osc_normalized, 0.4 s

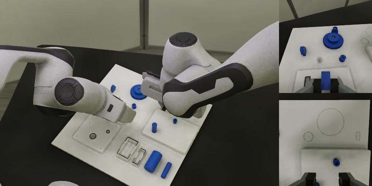R 492 23 81, -6 4 -100, -40 -92 -1, 30. L 509 207 66, 50 -25 -83, -47 -88 -1, 11. Camera -125 64 955, 61 5 -79, 9 -100 0

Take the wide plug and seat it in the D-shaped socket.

[-0.015, -0.036, -0.060, -0.008, -0.025, 0.004, 0.17, 0.002, -0.003, -0.035, 0.005, -0.001, 0.041, 1.00]
